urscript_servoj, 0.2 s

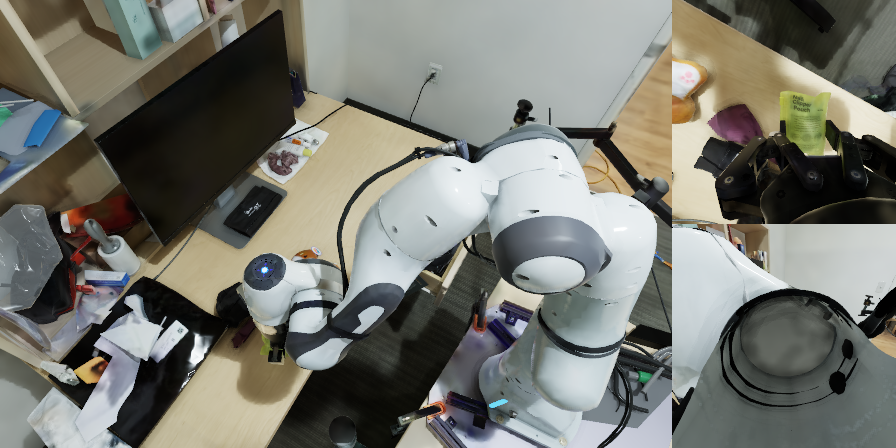R joints 11 16 17 -134 -9 151 2, 456 253 99, 1 1 -100, -57 82 0, 54. Camera 158 441 1056, 35 -45 -82, -79 -61 0
servoj([0.1856, 0.2772, 0.3043, -2.3404, -0.1640, 2.6300, 0.0365])
rq_move(98)

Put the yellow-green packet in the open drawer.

servoj([0.1199, 0.2081, 0.3010, -2.4136, -0.1250, 2.6227, -0.0272])
rq_move(214)
